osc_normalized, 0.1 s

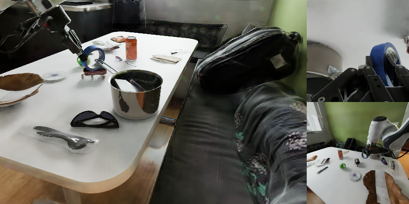R 620 125 136, 39 -27 -88, 56 83 -1, 26. Camera 272 -507 356, 66 56 -50, 66 -75 4

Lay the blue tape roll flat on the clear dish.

[-0.012, 0.082, 0.006, 0.055, 0.033, 0.001, 1.00]
